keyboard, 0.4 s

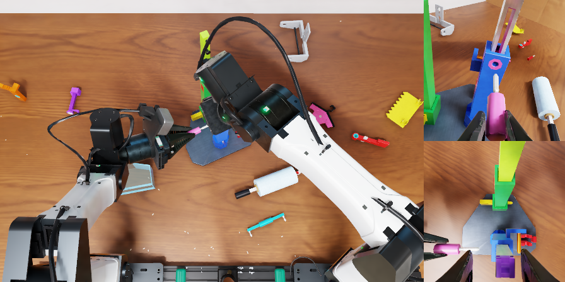R 14 666 313, -23 85 48, 90 0 44, 34. L -54 747 280, 90 25 37, 43 -25 -87, 13. Camera 909, 0 94 33, 100 0 0

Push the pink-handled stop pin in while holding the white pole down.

R> a1 f4 w2 x1 L> x13
